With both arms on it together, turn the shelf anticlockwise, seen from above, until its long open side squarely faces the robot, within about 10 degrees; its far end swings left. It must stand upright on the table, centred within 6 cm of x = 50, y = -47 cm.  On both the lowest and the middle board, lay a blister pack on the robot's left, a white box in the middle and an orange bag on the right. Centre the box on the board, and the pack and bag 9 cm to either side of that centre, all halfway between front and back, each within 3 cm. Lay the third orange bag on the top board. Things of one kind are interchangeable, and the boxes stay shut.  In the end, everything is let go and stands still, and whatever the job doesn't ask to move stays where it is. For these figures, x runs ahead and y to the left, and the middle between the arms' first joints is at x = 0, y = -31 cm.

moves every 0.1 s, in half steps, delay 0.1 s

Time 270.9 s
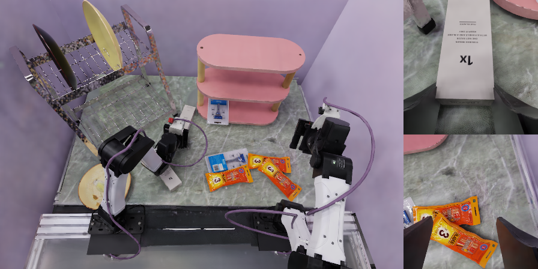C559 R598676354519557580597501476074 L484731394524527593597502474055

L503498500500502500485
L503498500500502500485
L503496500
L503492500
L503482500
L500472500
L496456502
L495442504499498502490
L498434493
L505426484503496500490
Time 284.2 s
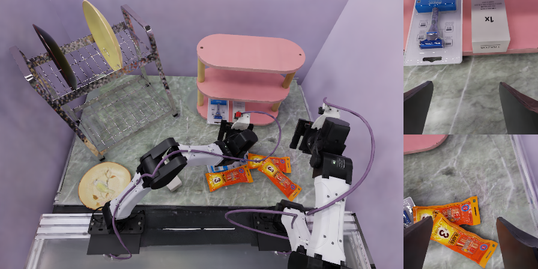C559 R598676354519557580597501476074 L540714389506531595599507491077

R486504499 L403436473485490494500
R488506499503498500500 L424456479486492495500
R480512500502496501500 L425464477485494497500
R471520499502496501500 L424466471484496495500
R462522502502494501500 L411466466482496497500
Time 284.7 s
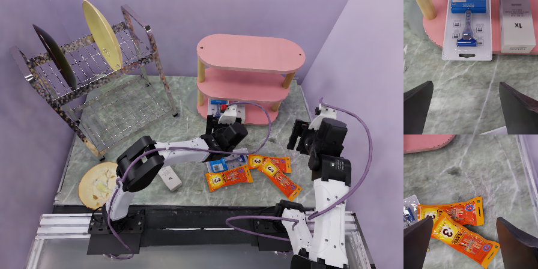C559 R594675354515556582598501481074 L526704385503537593600505495077

R472518501 L426464473486496495500
R469518502503498502500 L426456473488494493500
R465520504506498502500 L424462471486494495500
R450524503506492502500 L410468464482494497500
R463520503503496502500 L423474470485496497500
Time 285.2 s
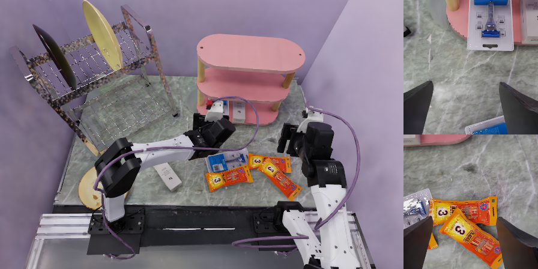C559 R585679354507555583600502491074 L514698380501544590600504496077

R466516505506498502500 L421470469485496497500
R464518506506500502500 L422472465485496497500
R450524503506494502500 L411474459481496499500
R463518503506498502500 L425478467484494498500
R466516505508500503500 L423476466485494497500
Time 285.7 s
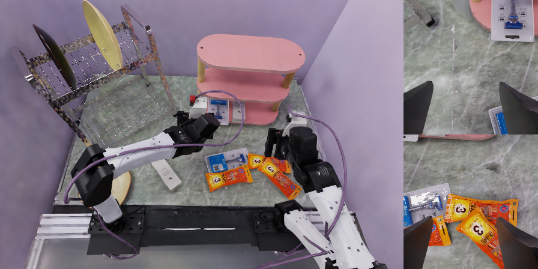C559 R574683354496554584600503502074 L500691376500550586600503498077

R464516506508500503500 L421480462484494498500
R449520505509496504500 L410482456481496499500
R462518504508498503500 L423482463486496499500
R462520504508500503500 L422480460484496498500
R456518505508500503500 L422484457483496500500
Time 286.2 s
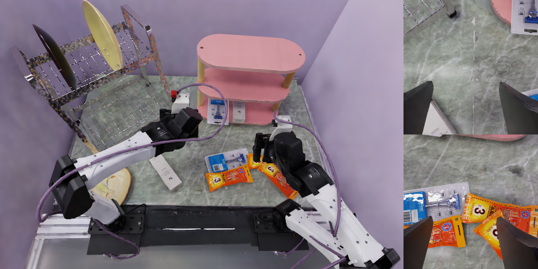C559 R563686353488551585599504511074 L487684371499555583600501500077

R440524503508496503500 L412488455480496500500
R455522504506498502500 L425490460484496501500
R455524504509500502500 L425488457484496501500
R450522503510500503500 L424490454483498503500
R431524499512494504500 L414488452480498503500
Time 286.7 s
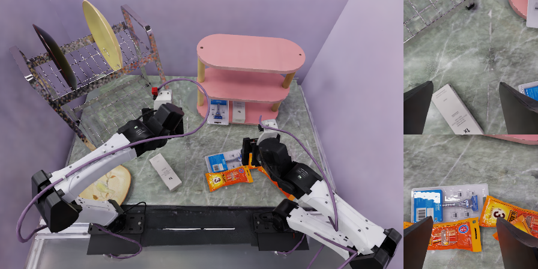C559 R552690352480549585598505521074 L475679366498561580600499503077

R449520502509498504500 L426488458486498502500
R450518503509500504500 L429484455486500502500
R444516501512500507500 L430482453484500501500
R428522497514494505500 L420480451483498503500
R445518497511498506500 L435478457487500501500
